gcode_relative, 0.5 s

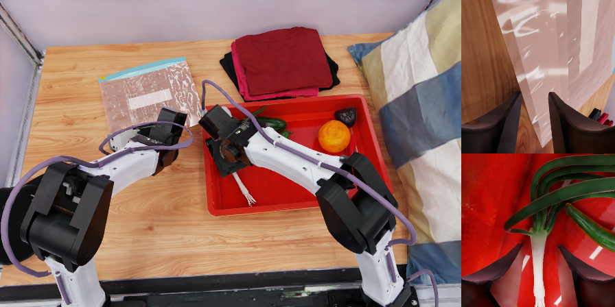R 347 -4 19, 31 14 -94, 42 -91 0, 35. L 459 175 24, 63 35 -70, 73 4 68, 29. Camera 11 17 866, 40 -2 -92, -5 -100 0

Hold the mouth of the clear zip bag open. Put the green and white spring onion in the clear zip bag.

T1 G91 G1 X0.1 Y-0.2 Z0.5 A0.0 B0.0 C0.0 S34.1
T2 G91 G1 X-0.4 Y0.5 Z-0.4 A0.3 B0.0 C-0.1 S30.2
